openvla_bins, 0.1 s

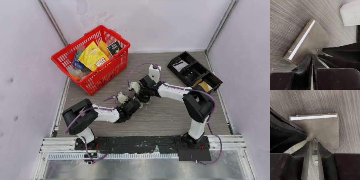R 42 66 1011, -52 28 81, 29 -83 47, 15. L 12 85 1007, 17 -43 88, 64 -64 -44, 0. Camera 952, -3 -50 -86

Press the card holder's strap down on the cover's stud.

138 132 126 128 123 130 25 128 128 128 128 128 128 0
